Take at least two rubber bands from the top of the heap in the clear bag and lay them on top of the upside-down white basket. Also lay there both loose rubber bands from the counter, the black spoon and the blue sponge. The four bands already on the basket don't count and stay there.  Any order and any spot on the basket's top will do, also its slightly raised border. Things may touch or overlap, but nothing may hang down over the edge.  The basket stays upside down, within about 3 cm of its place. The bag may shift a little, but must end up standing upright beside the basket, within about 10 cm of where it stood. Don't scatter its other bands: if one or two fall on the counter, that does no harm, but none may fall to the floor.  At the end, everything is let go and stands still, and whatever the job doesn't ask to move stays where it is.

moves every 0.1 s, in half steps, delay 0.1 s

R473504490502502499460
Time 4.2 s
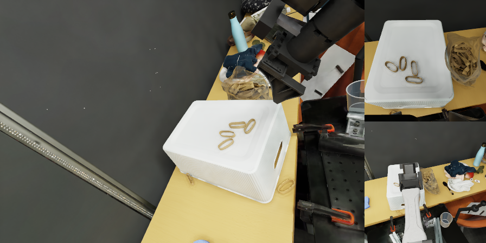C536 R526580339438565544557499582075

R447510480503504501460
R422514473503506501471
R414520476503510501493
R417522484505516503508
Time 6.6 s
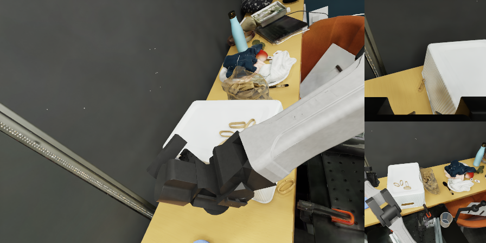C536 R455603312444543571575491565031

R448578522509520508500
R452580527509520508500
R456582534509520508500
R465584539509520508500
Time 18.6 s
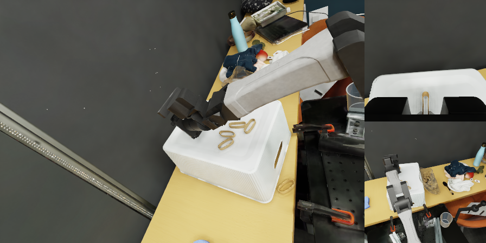C536 R454604363439542567569487571009

R508408542511480532492
R507408540513482532492
R501408527512486530492
R497422518513488525492
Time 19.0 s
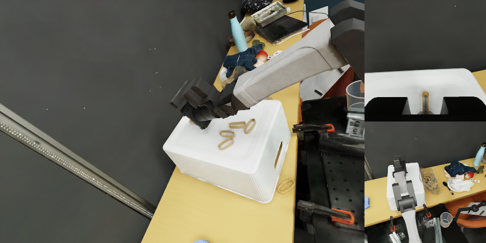C536 R459607372434541564566491574009

R493432511512488523492
R494442508511490521492
R497448509511492520492
R496454508508494516492
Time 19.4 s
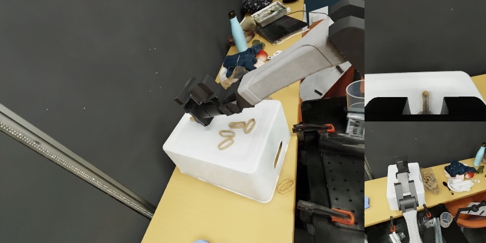C536 R460607374430537562564493576009

R497462503507496515492
R496466501506496513492
R496472501506498511492
R496478499505498509492
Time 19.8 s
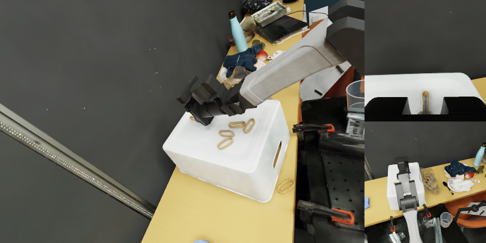C536 R460607375429534562563494577009

R496484499504498507492
R496486499504498507492
R497486499504498507492
R497486499504498505492
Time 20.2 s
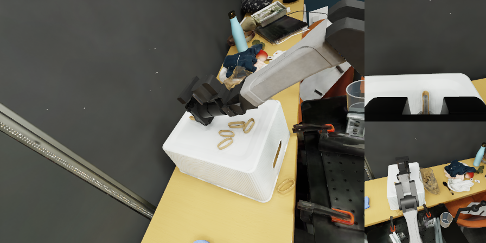C536 R460607375428532562564494577009

R497486499504498505492
R497486497
R497486497
R497486497
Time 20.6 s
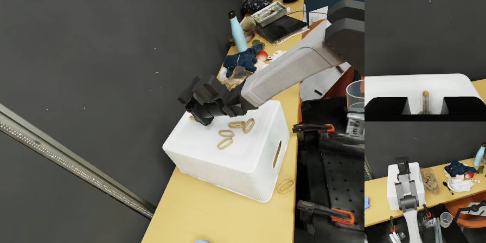C536 R459607376428531562564494577009

R497486497
R497486497
R497486497
R499486498
R499488498
R499488498
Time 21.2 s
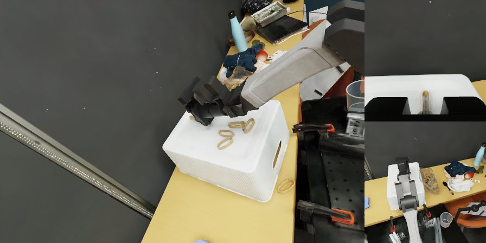C536 R459607376428531562564494577009

R499488498
R499488498
R499488498
R499488498
R499488498
R499490498
R499490498
R499490498
R499490498
R498490501
R498490501
R498490501
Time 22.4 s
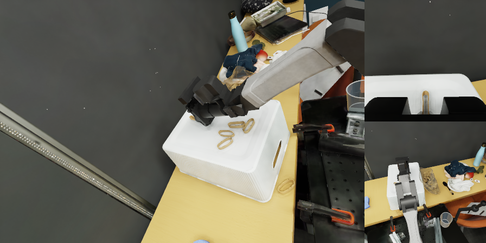C536 R460607376428531562563494577009

R498490501
R498488501501500502540
R498488501501500502540
R499468498501500502534
R501446497501500502512
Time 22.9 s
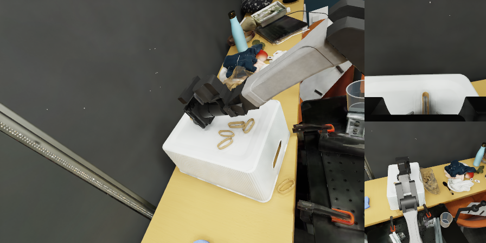C536 R460607375428531562563494577043

R511426488501498502500
R516408480501496502500
R533418466500492500500
R546442453499490496500
